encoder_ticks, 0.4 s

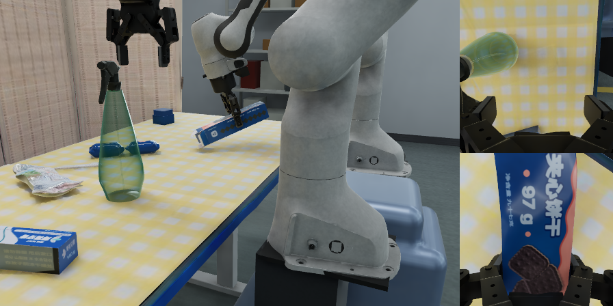R joints 5 2 -1 -148 -15 132 112, 374 -258 93, -26 -20 -94, -62 78 0, 52. L joints 0 -40 0 -152 0 113 44, 336 255 305, 0 0 -100, -100 -2 0, 85. Camera -147 881 355, 41 -87 -28, -90 -43 0
2104,2065,2036,368,1883,3553,3318,52,2052,1595,2052,315,2053,3329,2552,85

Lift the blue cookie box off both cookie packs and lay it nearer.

2068,2034,1999,230,1929,3784,3226,51,2052,1595,2052,315,2053,3329,2552,85
